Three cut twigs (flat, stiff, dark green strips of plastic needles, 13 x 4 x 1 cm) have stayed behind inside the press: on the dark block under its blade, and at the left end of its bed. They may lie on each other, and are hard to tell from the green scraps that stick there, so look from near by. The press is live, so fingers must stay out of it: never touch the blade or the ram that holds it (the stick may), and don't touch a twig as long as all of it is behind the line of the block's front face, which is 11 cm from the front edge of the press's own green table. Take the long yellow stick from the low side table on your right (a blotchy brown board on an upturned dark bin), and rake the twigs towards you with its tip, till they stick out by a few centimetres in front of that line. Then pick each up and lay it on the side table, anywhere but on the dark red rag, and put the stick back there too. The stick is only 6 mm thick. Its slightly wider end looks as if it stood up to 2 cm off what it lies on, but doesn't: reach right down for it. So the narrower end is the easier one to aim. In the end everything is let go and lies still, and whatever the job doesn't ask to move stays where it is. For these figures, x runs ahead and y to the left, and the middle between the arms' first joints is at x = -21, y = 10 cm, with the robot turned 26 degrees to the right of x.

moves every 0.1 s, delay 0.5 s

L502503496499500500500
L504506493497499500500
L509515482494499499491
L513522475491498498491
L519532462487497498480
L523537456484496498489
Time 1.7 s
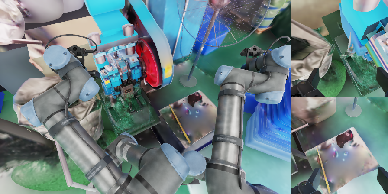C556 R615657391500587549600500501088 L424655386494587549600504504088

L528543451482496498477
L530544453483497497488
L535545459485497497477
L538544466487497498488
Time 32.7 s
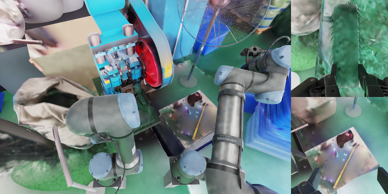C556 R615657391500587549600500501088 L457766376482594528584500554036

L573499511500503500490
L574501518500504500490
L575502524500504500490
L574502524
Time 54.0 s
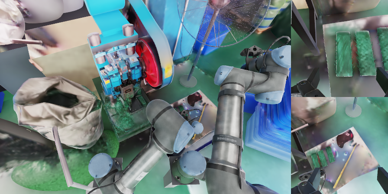C556 R615657391500587549600500501088 L564787395479579558594500533087

done
